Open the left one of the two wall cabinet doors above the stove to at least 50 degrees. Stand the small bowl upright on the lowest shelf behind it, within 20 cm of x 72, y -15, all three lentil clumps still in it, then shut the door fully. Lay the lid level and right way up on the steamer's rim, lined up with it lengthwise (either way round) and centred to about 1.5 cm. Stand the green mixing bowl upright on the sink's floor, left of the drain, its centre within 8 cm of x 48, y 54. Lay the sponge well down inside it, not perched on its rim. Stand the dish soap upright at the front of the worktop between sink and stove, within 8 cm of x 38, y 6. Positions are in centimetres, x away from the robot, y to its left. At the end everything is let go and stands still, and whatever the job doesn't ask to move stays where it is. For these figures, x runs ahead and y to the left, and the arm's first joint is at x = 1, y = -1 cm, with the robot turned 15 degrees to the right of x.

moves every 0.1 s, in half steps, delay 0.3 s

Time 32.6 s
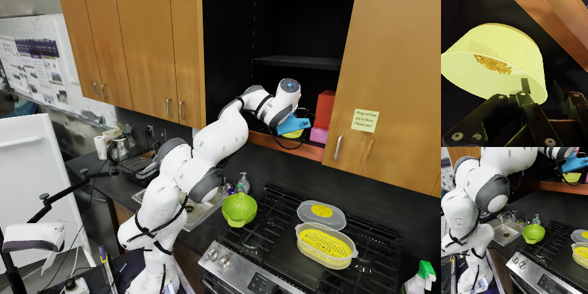C525 R570605525513571569403524493033e473595406

R471444424501512512482
R463460421502514516493
R459472420502516518500
R457480422504516521500
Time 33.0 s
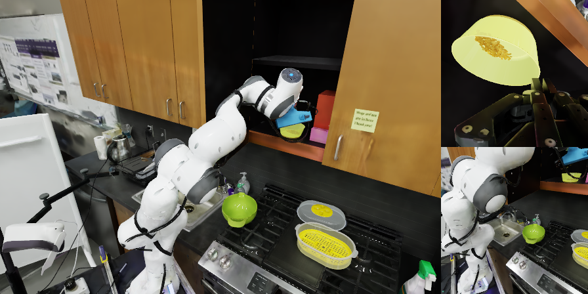C525 R567595516512571569402520497000e470595403

R455488426503516523500
R452490428503516523500
R450492429505516525500
R448492429505516525500
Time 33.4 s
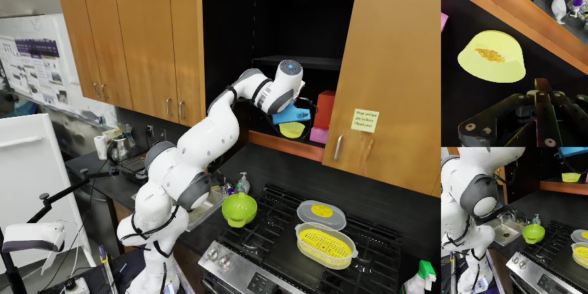C525 R562589503512572569401512506001e465594396

R446492431505518525500
R442492432503520523500
R437492436502522520500
R445498453502518516500
